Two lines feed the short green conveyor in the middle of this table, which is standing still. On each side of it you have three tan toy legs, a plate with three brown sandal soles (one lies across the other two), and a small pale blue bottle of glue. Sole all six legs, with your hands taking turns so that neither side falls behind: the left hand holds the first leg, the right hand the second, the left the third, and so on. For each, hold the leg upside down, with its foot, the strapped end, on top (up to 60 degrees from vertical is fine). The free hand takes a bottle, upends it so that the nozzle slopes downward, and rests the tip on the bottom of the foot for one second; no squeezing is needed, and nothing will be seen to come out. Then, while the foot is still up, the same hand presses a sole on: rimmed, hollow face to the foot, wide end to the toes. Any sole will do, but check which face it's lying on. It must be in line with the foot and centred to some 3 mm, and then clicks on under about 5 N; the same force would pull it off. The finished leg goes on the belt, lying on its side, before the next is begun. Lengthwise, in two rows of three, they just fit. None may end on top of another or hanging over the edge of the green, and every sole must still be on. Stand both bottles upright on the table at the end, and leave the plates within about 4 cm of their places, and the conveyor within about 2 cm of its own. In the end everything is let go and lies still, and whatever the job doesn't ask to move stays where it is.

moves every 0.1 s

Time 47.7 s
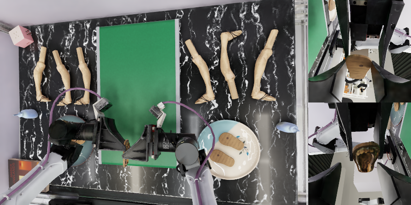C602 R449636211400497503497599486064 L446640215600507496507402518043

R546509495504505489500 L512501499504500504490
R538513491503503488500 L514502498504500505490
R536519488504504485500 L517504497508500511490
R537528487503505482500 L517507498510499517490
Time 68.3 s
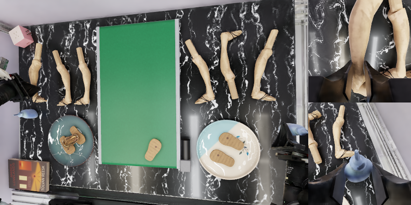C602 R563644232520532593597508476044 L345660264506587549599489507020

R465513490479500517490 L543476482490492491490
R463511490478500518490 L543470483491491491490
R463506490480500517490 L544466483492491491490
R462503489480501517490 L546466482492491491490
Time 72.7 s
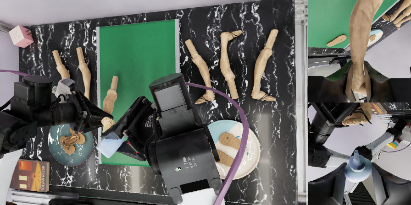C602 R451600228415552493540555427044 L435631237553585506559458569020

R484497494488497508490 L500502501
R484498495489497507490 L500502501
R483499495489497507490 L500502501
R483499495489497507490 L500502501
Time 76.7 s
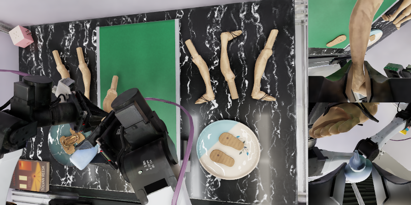C602 R433602220410541482538548421044 L435631238553585507559458569020

R496516518502502498490
R496513517502502499490
R497511516502502499490
R497512516502502499490
R497512516502502499490
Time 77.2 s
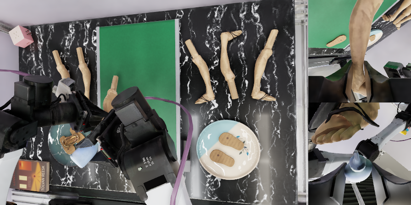C602 R433603221410541482538548421044 L435631238553585506559458569020

R497512516502502499490
R498511514502502498490
R499508510
R501502505
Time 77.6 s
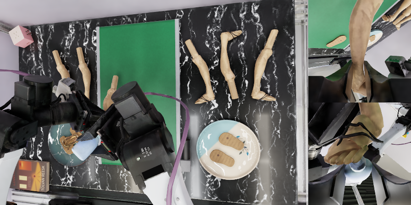C602 R432606224411542483538549421044 L435631238553585507559458569020

R501499502
hold
hold
hold
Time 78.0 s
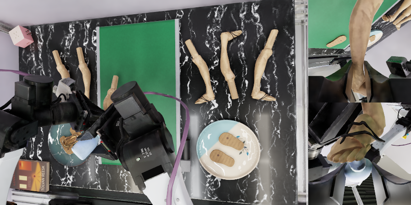C602 R432606224411543484537549421044 L435631238553585507559458569020

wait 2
R502495496
R503492492
R514485492
R524479492501500499490
R538478492505501495490
R548479493509501492490
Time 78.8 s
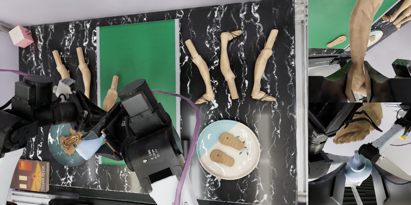C602 R436604225411544486537549422044 L435631238553585506559458569020

R547485489509500491490
R547493485510499488490
R547500483512499486490
R541502484511499487490
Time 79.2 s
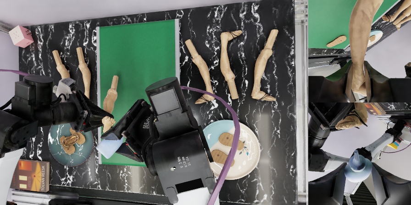C602 R451603227417555494541554427044 L435631238553585506559458569020

R542504485513499486490
R545510487513499485490
R539513488510499486490
R542516489511499485490
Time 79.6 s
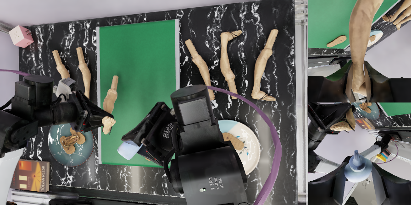C602 R463606226425566504547558433044 L435631238553585506559458569020

R542517490512499484490
R538515489511499485490
R540514492513499485490
R542515494515499485490
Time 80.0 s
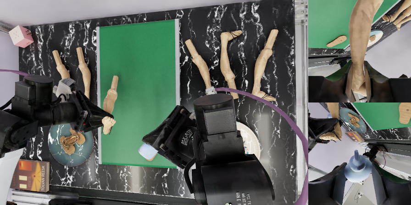C602 R474611225435575511555557439044 L435631238553585506559458569020

R537514495513499486490
R539515497515500485490
R540515499516500485490
R536516498514499486490
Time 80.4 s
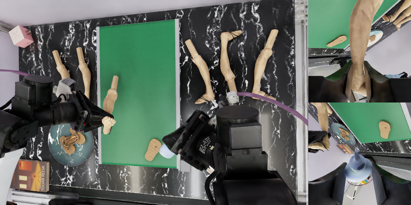C602 R486616225446581521562556445044 L435631238553585506559458569020

R539515500516500485490
R541516502517500484490
R536516500515499486490
R539515502516499485490
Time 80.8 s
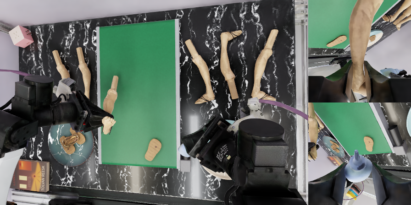C602 R497621225457584532568554450044 L435631238553585506559458569020

R541515504517499484490
R536515503515499485490
R539515503516500484490
R541515505518500483490
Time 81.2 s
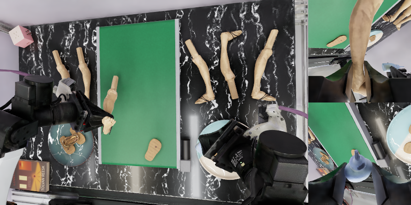C602 R508626225468585542575550456044 L435631238553585506559458569020

R537514504516500485490
R541514505517500484490
R541514508518499483490
R537513507516499485490
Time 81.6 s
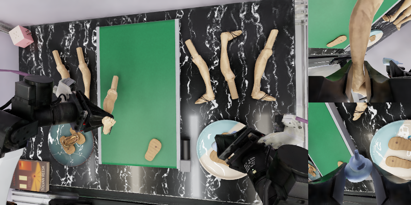C602 R519632225480582553581545461044 L435631238553585506559458569020

R540513507517500484490
R541512509519500482490
R537511507517499484490
R540510508518500483490
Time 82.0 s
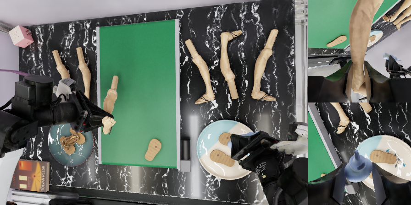C602 R530637225491577563585539465044 L435631238553585506559458569020

R542509511519499482490
R538509509518500483490
R539509509518500482490
R541507511520500481490
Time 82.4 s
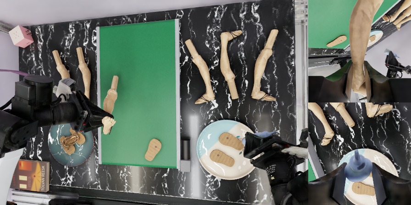C602 R541643226501570572590531468044 L435631238553585506559458569020

R537505511519499483490
R540506510519500482490
R540505512521499481490
R535504511519499482490
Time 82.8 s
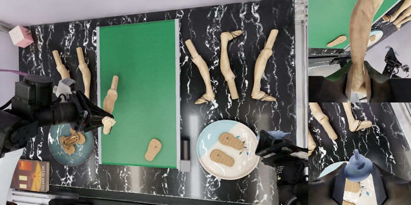C602 R553649226512559580593522469044 L435631238553585506559458569020

R536508510519499482490
R536508512520498481490
R532508511519497483490
R531511510518498483490
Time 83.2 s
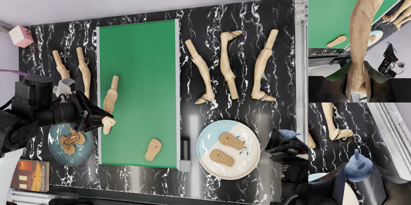C602 R564657227521548585594514469044 L435631238553585506559458569020

R527507511519497482490
R524505511519497483490
R516499508516497486490
R510494508514497488490
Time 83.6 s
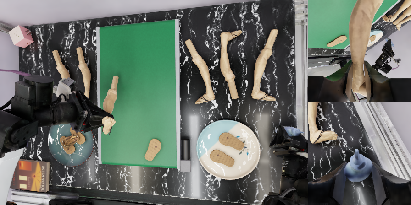C602 R571664228525538589595507470044 L435631238553585506559458569020

R504491507513497489490
R500498504510497491490
R498505501507497494490
R497501500506498495490
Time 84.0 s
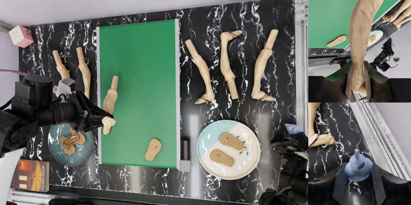C602 R572666229526531591596504471044 L435631238553585506559458569020

R497498500506498495490
R496499500506498496490
R497502499505498496490
R497505498503498497490
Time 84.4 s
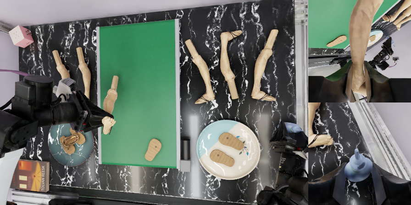C602 R573668230527528592596503471044 L435631238553585506559458569020

R496503497503498497490
R495499498503498497490
R495498497503498498490
R495498497502498498490
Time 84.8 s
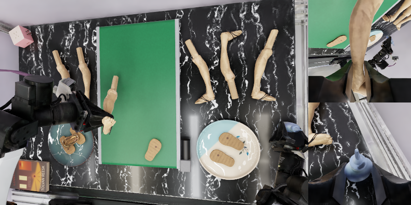C602 R573669230527527592596502472044 L435631238553585506559458569020

R495498496
R494499497
R494499496
R496499497
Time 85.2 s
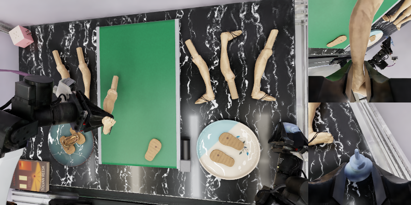C602 R572669230526526593596501472044 L435631238553585506559458569020

R498498499
R499498500
hold
hold
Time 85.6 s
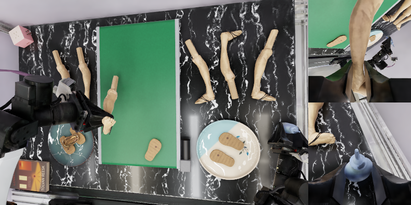C602 R572668230526525593596501473044 L435631238553585506559458569020

hold
hold
R500501500500501501534
R500502500500501501534
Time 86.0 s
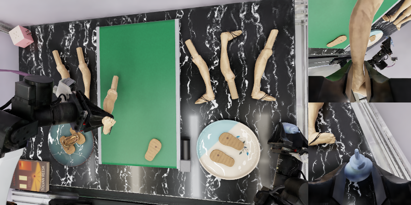C602 R572668230526525593596501473058 L435631238553585506559458569020

R500501500500501501532
R501502499
R501502499
R501501499
hold
R497496488
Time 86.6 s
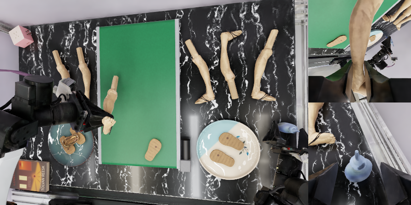C602 R572668229526525593596501473076 L435631238553585506559458569020

R494491477
R486479463496501504500
R483464456494501507500
R470455463488500511500
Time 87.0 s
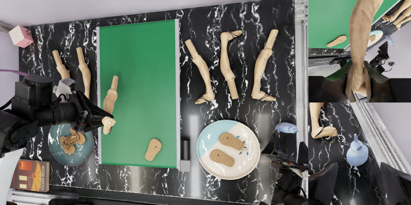C602 R569659219529525592595501470076 L435631238553585506559458569020

R458463468481499518500
R443484474471499525490
R433495479465500529490
R431501478464501527493
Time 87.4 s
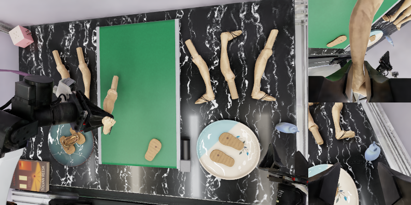C602 R557645217521538590596509474067 L435631238553585506559458569020

R433502475466503523500
R441506472468505519500
R466514472474507513500
R470514475476507510500
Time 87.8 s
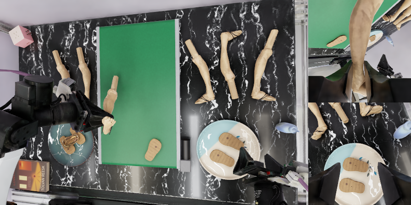C602 R539643213511561579594518472067 L435631238553585506559458569020

R468508480479506508500
R457501485480504508500
R467497488485504506500
R470498487485505505500
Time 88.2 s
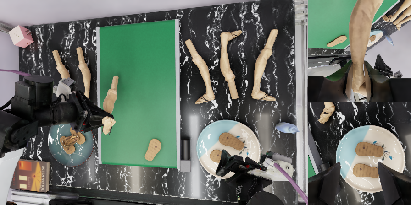C602 R526644211506573568593521470067 L435631238553585506559458569020

R469500486483506505500
R459499487482504505500
R467498489485504504500
R470499486485505503500
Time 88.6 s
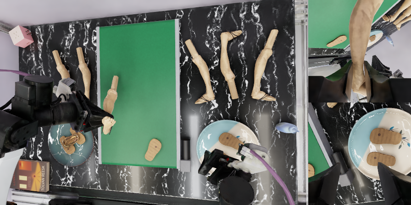C602 R514645210501582557592521467067 L435631238553585506559458569020

R470500485484505502500
R461499486482503502500
R469498488485503501500
R471499487485504501500
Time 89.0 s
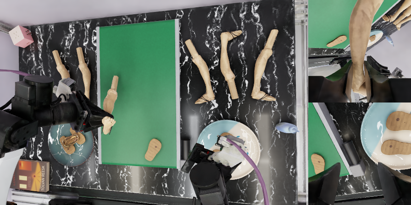C602 R503646209498589546592520465067 L435631238553585506559458569020

R470499485484505500500
R462499485482503500500
R470498487485503499500
R471499485484503499500
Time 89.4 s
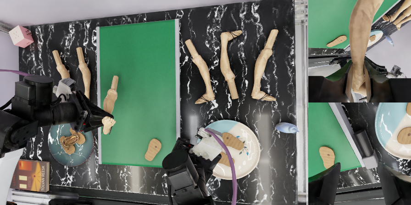C602 R492647208497594534591516462067 L435631238553585506559458569020

R469499483483504499500
R460498483481503500500
R467499482483502500500
R471499480483502499500
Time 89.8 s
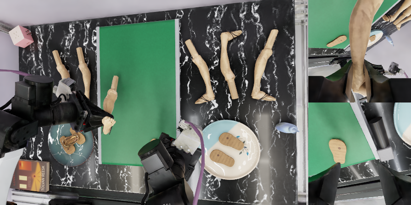C602 R479648207497598521590512459067 L435631238553585506559458569020

R475498480483503498500
R473496482484502498500
R475498481485502498500
R483497480486502498500
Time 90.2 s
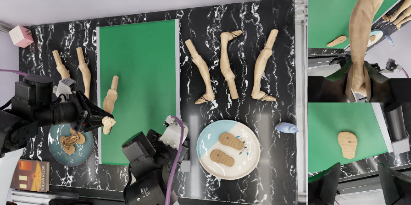C602 R470650206497599511590508457067 L435631238553585506559458569020

R492495482489502498500
R495496483491501497500
R496498484492501497500
R494499485493500497500
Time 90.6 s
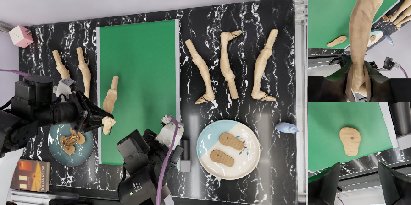C602 R467650205497600507589506455067 L435631238553585506559458569020

R494500486493500498500
R494499487493500498500
R494499488494500498500
R495498488494500498500
